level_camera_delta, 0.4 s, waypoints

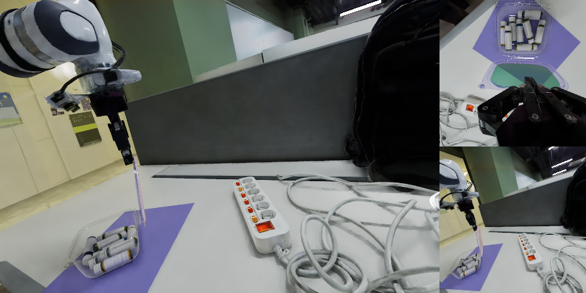R -254 102 505, 0 100 -1, -42 1 91, 0. Camera 323, -5 23 97, 98 22 0

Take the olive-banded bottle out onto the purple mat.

R488502499499497498529
